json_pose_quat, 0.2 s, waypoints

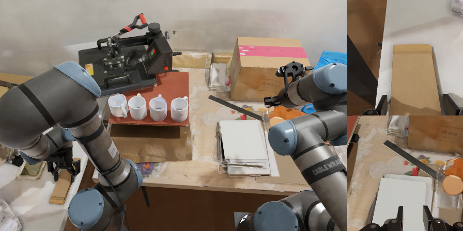R 374 -326 349, 49 8 -87, 17 -99 1, 29. L 169 529 -10, -64 2 -77, 3 100 0, 75. Camera -202 1 968, 63 5 -78, 7 -100 0
{"right": {"position": [0.374, -0.326, 0.349], "rotation": [0.019, -0.962, -0.082, -0.259], "gripper": 0.029}, "left": {"position": [0.169, 0.529, -0.010], "rotation": [0.340, -0.014, -0.940, -0.005], "gripper": 0.075}}

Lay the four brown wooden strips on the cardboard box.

{"left": {"gripper": 0.057}}
